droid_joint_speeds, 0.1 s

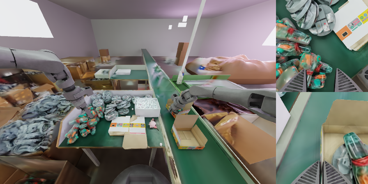R joints 27 -59 -98 -85 99 -43 -20, 651 -317 33, 45 3 -89, 24 -97 9, 5. L joints -96 67 156 -108 -76 64 -26, 458 392 191, 11 -5 -99, -63 -77 -3, 58. Base. Camera 48 25 653, 84 0 -54, 0 -100 0

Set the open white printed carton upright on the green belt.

[-0.05, 0.08, -0.01, 0.13, 0.00, 0.02, 0.01, 0.98, 0.00, 0.00, 0.00, 0.00, 0.00, 0.00, 0.00, 0.50, 0.000, 0.000, 0.00]
